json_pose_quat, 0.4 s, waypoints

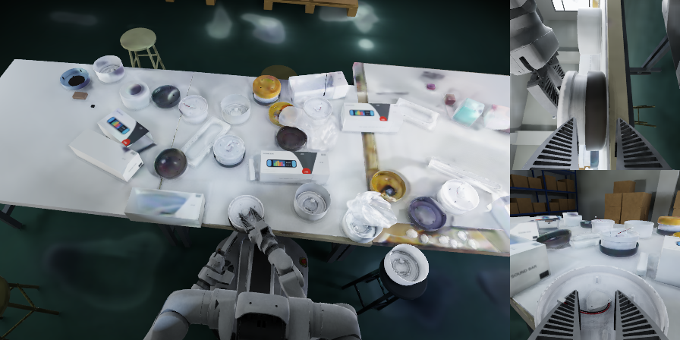R 472 94 81, 77 54 -34, 57 -82 0, 50. L 376 138 19, 91 -41 0, 0 0 -100, 55. Camera -112 25 1411, 53 3 -85, 10 -99 2
{"right": {"position": [0.472, 0.094, 0.081], "rotation": [0.171, -0.780, -0.245, -0.549], "gripper": 0.050}, "left": {"position": [0.376, 0.138, 0.019], "rotation": [0.384, -0.384, 0.594, -0.594], "gripper": 0.055}}

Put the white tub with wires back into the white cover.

{"right": {"position": [0.473, 0.090, 0.080], "rotation": [0.172, -0.783, -0.242, -0.547], "gripper": 0.046}, "left": {"rotation": [0.384, -0.383, 0.595, -0.593]}}
